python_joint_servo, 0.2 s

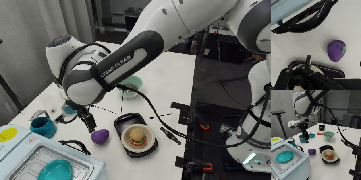R joints 29 27 -17 -101 9 125 134, 629 158 204, -3 -1 -100, 82 -58 -2, 88. Camera 327 517 751, 21 -73 -65, -96 -28 0
arm.servo_j([0.511, 0.472, -0.301, -1.761, 0.160, 2.179, 2.339])
arm.gripper.move(0.088)

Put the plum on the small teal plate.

arm.servo_j([0.476, 0.480, -0.310, -1.839, 0.184, 2.291, 2.305])
arm.gripper.move(0.087)
